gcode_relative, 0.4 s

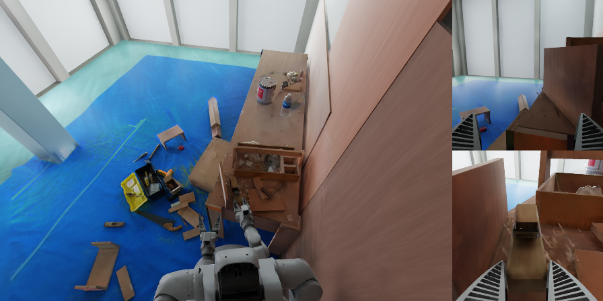R 493 -86 60, 90 12 -42, 13 -99 0, 51. L 410 110 70, 99 -8 -9, -8 -100 -1, 119. Camera -86 28 1313, 63 -4 -77, -9 -100 -2

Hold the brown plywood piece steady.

T1 G91 G1 X-12.2 Y4.0 Z-20.4 A-0.3 B0.5 C1.7 S10.5
T2 G91 G1 X0.0 Y0.0 Z0.0 A0.0 B0.0 C0.0 S119.5
